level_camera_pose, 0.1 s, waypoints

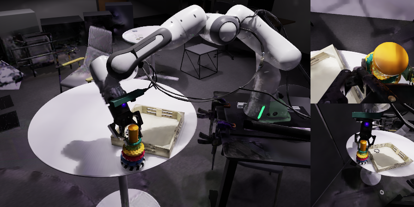R -86 608 709, 42 79 -44, -75 3 -66, 64. Camera 741, 0 53 85, 100 0 0
R479652427542579456425503434064

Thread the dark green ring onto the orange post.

R476653427541579455426500432047
